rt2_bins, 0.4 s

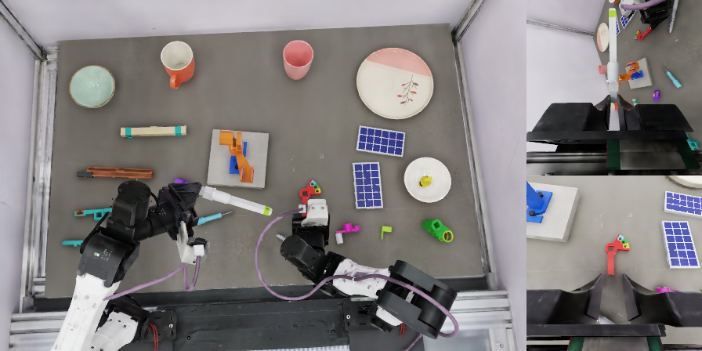R 248 -135 28, 88 -3 -48, -2 -100 2, 36. L 258 115 321, 35 -78 -53, -52 31 -80, 13. Camera -14 -11 1441, 26 -1 -97, -5 -100 0

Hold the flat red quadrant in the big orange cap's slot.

0 132 125 123 126 130 127 147 128 128 128 128 128 128 255
